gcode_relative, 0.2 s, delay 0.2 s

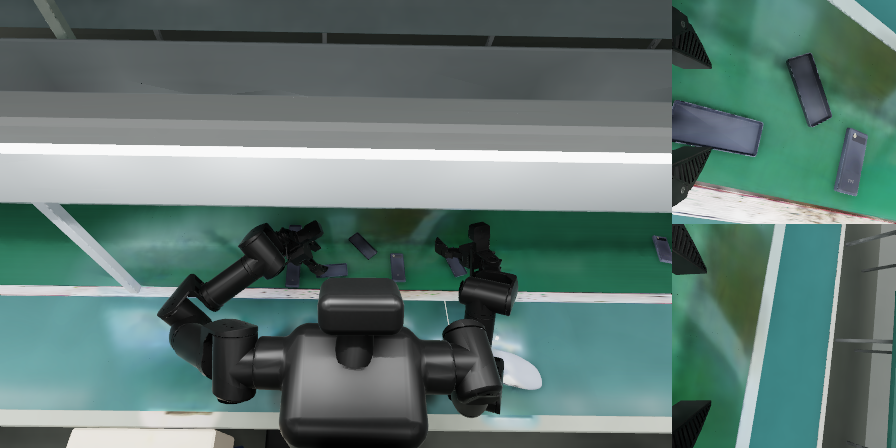R 489 -350 164, 81 20 -55, 25 -97 3, 108. L 438 84 76, 25 -45 -85, -93 -34 -10, 73. Camera -181 43 1219, 56 -1 -83, 1 -100 1

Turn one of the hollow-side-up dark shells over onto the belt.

T2 G91 G1 X-3.4 Y-6.0 Z-2.0 A2.3 B2.3 C-3.9 S72.4
